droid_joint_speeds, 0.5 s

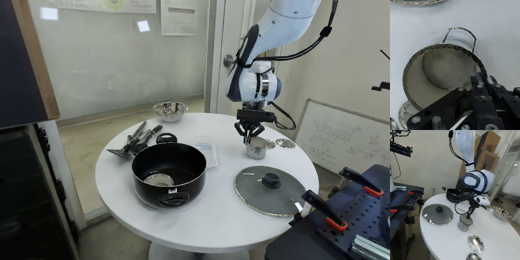R joints 17 47 -23 -114 38 154 12, 570 -89 57, 0 0 -100, 73 68 0, 4. Camera 42 555 515, 73 -51 -45, -56 -83 3

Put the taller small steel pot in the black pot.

[0.35, -0.43, -0.18, -0.23, -0.33, -0.16, 0.04, 1.00]
